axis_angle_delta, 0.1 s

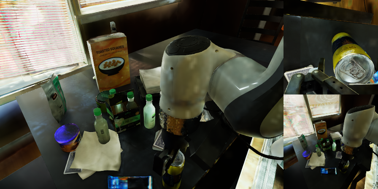R 284 236 117, -1 0 -100, 7 100 0, 88. Camera 178 490 560, 51 -62 -60, -79 -61 -4

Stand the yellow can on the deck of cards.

gripper: 4.7
